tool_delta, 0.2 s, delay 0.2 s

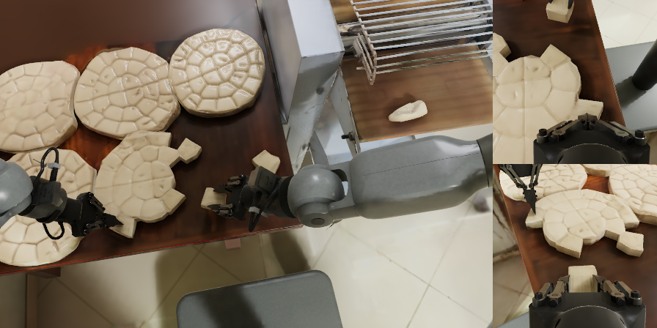R -74 888 267, -64 75 19, 27 -1 96, 36. L -285 918 217, 50 87 1, 1 0 -100, 0. Camera 947, 0 93 37, 100 0 0

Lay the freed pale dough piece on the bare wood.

R413545423484500520498 L500500500
